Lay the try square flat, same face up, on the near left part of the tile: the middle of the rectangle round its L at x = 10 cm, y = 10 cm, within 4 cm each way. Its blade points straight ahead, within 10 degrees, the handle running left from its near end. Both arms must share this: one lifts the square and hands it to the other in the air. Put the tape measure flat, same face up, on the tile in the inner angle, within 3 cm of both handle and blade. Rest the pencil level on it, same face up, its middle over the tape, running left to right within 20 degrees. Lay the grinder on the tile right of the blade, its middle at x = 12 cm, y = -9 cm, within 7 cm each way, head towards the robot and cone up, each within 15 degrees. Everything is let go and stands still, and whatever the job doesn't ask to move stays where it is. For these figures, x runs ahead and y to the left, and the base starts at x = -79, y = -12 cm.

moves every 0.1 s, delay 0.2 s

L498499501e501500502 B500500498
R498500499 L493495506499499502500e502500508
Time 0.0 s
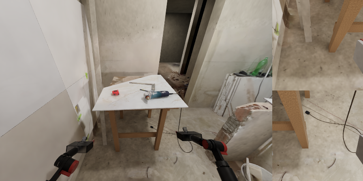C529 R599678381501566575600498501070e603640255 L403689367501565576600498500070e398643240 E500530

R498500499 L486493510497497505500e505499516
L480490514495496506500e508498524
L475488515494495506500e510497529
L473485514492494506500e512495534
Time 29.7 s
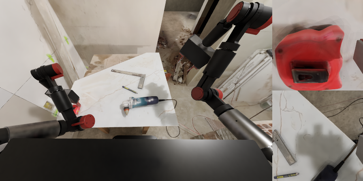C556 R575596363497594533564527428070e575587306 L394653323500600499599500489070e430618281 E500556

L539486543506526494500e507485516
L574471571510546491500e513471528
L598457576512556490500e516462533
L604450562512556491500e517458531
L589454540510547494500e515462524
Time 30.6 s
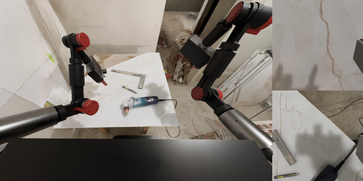C556 R576596362497594533564527428070e575587306 L448628359525596509534500406070e439598297 E500556

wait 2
R497502503500499499500e498500499
R487509510501497495500e494503497
R474518518502493491500e488507493
R460528524502489488500e483509490
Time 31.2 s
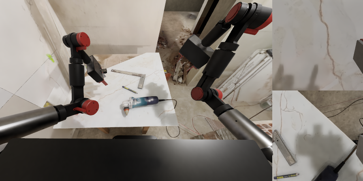C556 R574597364499594533565526429070e574588305 L448628359525596509533500406070e439598297 E500556

R448538525503486486500e480511488
R438546522504484486500e479513485
R431552517505483487500e478513483
R430555510505483489500e478512482
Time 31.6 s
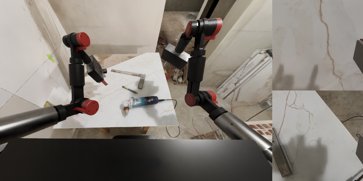C556 R556611374510592538580515442070e567592301 L448628359525596509534500406070e439598297 E500556

R432557501504483491500e479510482
R439554495503485492500e481509483
R451546492503487494500e484506485
R464535492503490496500e490506488
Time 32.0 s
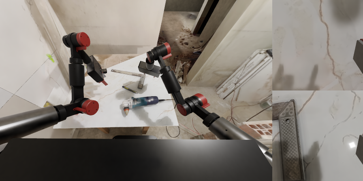C556 R526636378514587548594504465070e558598294 L448628359525596509534500406070e439598297 E500556

R479521494501495498500e494503494
R493507497e498500498
hold
hold
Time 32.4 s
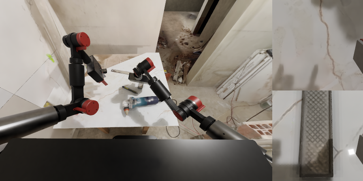C556 R513649375513585551597500477070e554600289 L448628359525596509534500406070e439598297 E500556

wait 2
R501503502
R501507504
R501507503
R501506502
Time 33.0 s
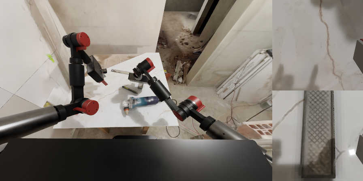C556 R513650376512585551597500477070e553600289 L448628359525596509534500406070e439598297 E500556

R501506502
R501506501
R500505501
R500505501e495501495
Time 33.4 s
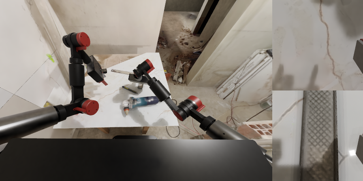C556 R512652377512585552597500477070e553600289 L448628359525596509534500406070e439598297 E500556

R500504500e495501494
R499504499
R499504500
R500504500
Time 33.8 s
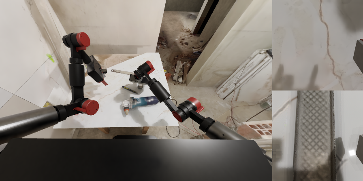C556 R514655377513585552597500476070e553600288 L448628359525596509534500406070e439598297 E500556

R500503500
R500503500
R500504500
R500504500
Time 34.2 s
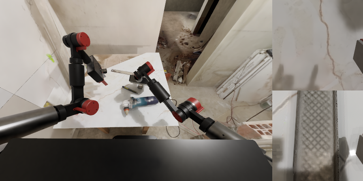C556 R513657377512585552597500477070e553601288 L448628359525596509534500406070e439598297 E500556

R500504500
R500504500
R500504499
hold
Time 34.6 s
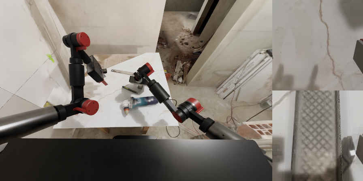C556 R513659377512585552597500477070e553601288 L448628359525596509534500406070e439598297 E500556

hold
hold
hold
R500500500500500500460
R500501501500500500460
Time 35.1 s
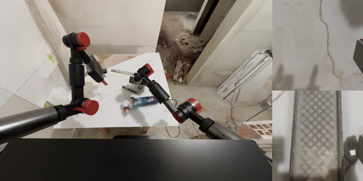C556 R513660377512585551597500477070e553601287 L448628359525596509534500406070e439598297 E500556

R500501500500500500460
R500500500500500500460
R500500500500500500460
R500499500500500500460
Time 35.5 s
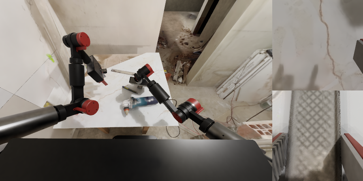C556 R513660377512585551597500477041e553601287 L448628359525596509534500406070e439598297 E500556

R500493500500500500460
R500488500
R500486500
R500487500
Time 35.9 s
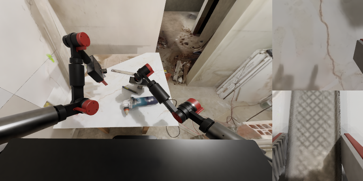C556 R514659377512585551597500477041e553601287 L448628359525596509534500406070e439598297 E500556

R499493501
R499498501
hold
hold
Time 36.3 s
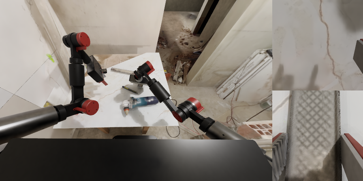C556 R514656377513585551597499477041e553600288 L448628359525596509534500406070e439598297 E500556

hold
R498496498e501501499
R490488494500496501490e503504499
R480478488501490502490e505507498
R473473479501486503490e507510497
R468471468500482502490e508510498
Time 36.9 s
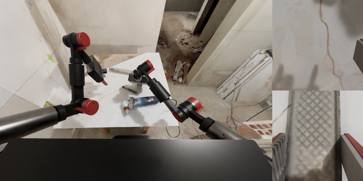C556 R510652375509585552598501481041e553601288 L448628359525596509534500406070e439598297 E500556

R466473458500478500490e508509498
R469476452500477499490e509509498
R475483452500478498490e508508498
R482489459500482498490e506507498
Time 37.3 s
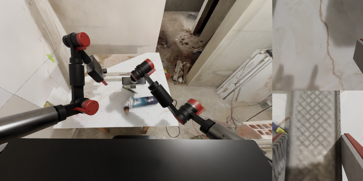C556 R495639359491585553599503512041e556605287 L448628359525596509534500406070e439598297 E500556

R490494474500489499490e504504499
R497498491500496500490e502501500
hold
hold
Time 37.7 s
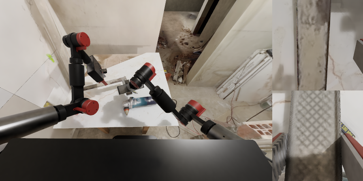C556 R488635345481585549594501534041e558607286 L448628359525596509534500406070e439598297 E500556

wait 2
R501493500
R501487501
R500485501
R500486500e491496497
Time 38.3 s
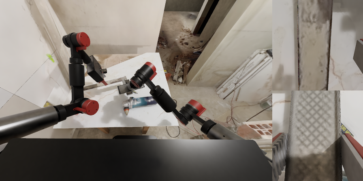C556 R489634345482585549594501534041e558607286 L448628359525596509534500406070e439598297 E500556

R500486500e490497495
R500486500
R500492500
R499497500
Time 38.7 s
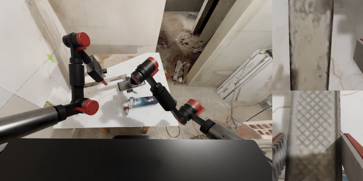C556 R490628345482585549594501534041e556605286 L448628359525596509534500406070e439598297 E500556

hold
hold
hold
L500499500500500500460
L500500500500500500460
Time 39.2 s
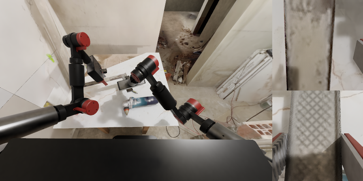C556 R489627345482585549594501534041e555604287 L448628359525596509534500406070e439598297 E500556

L500500500500500500460
L500499500500500500460
L500499499500500500464
L500499500500500500464
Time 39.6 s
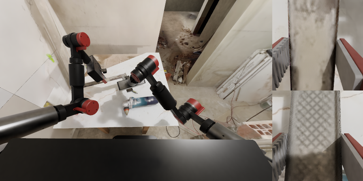C556 R489627345482585549594500534041e555604287 L448628359524597509534500406037e439598297 E500556

L500500500500500500464
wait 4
R501499500500500500520
R500500500500500500520
R500500500501499499516
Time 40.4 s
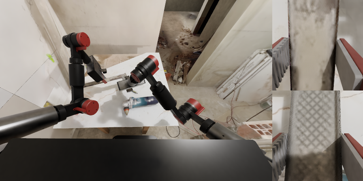C556 R489626345482585549594501534042e555604287 L448628359524597509534500406037e439598297 E500556

hold
hold
hold
hold
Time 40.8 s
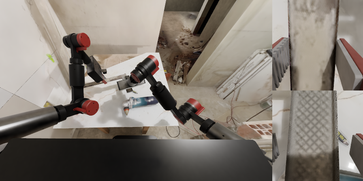C556 R489626346482585550594501534060e555604287 L448629359524597508534500406037e439598297 E500556

R501494497
R502489494
R503488494
R502488493
R502488493e491499493
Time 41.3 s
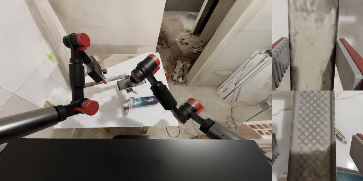C556 R490624344482585550594500534060e554604287 L448629359524597508534500406037e439598297 E500556

R502491495e491501491
R500496497
hold
hold
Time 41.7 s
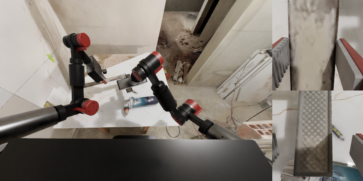C556 R491619342482585550594500534060e552603285 L448629359524597508534500406037e439598297 E500556

hold
R510500505498502501500e505501502
R537500515495508505500e519506508
R570499525493516508500e536512513
R598497530492521510500e549514515
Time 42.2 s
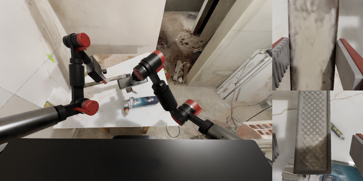C556 R494619343481585549595503532060e555604286 L448629359524597508534500406037e439598297 E500556

R617494527493524511500e559514513
R623492518495525510500e562513509
R615490508498523508500e559510504
R592490499501518506500e548507500
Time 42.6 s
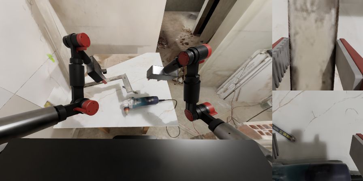C556 R538617354483587545598520499060e575610291 L448629359524597508534500406037e439598297 E500556

R556494496501511503500e530504498
R521498498500504500500e511500499
R504499500
hold
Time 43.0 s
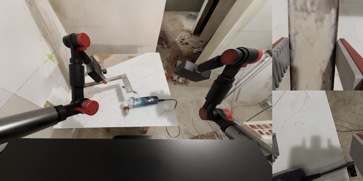C556 R571614354487586549593527477060e593613292 L448629359524597508534500406037e439598297 E500556

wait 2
L499499500500501500490e498499501
L497500502501505501490e494501502
L493501504504511502490e488503503
L489501505505516503490e481505504
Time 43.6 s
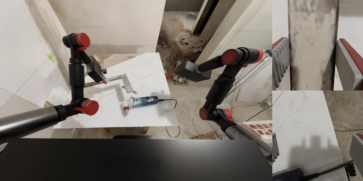C556 R572614354487586549593527477060e593613292 L448629359525597508532500405037e438598297 E500556

L486502505505520504490e475506506
L484503505506524505490e470507505
L482506502506527506490e466508504
L480508499505530506490e463507503
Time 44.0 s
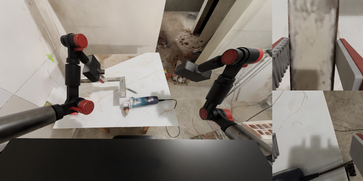C556 R572614354487586549593527477060e593613292 L443629361522597509505508401037e429600299 E500556

L478511495504533507490e461506502
L478513490502535507490e459504501
L477516485499535507490e457502500
L475518481497535507490e458500498
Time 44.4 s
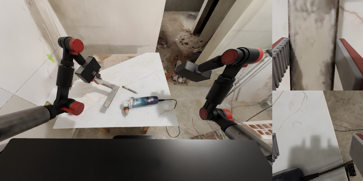C556 R572614354487586549593527477060e593613292 L434633360517598507457514411037e413603301 E500556

L475518477496534506490e459499496
L474518474494533504490e460498495
L474518471492531503490e463496494
L474517470491527502490e466495493
